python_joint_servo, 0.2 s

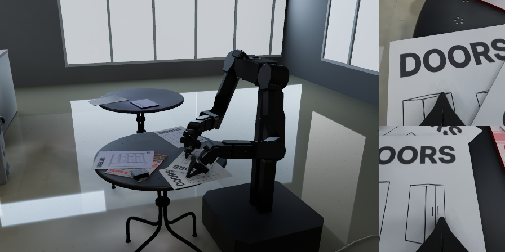R joints -23 0 46 -84 -16 1 56, 434 118 16, 47 51 -72, 74 -67 1, 0. L joints 11 -21 0 89 21 -6 -55, 494 318 14, 70 -5 -72, -9 -100 -1, 0. Camera 983 1690 791, -32 -88 -34, -94 34 0
right.servo_j([-0.394, -0.008, 0.799, -1.467, -0.275, 0.017, 0.979])
right.gripper.move(0.000)
left.servo_j([0.188, -0.360, 0.001, 1.545, 0.364, -0.101, -0.964])
left.gripper.move(0.000)

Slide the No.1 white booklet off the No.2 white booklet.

right.servo_j([-0.354, 0.004, 0.813, -1.511, -0.263, 0.014, 0.991])
left.servo_j([0.185, -0.354, -0.004, 1.540, 0.368, -0.104, -0.966])
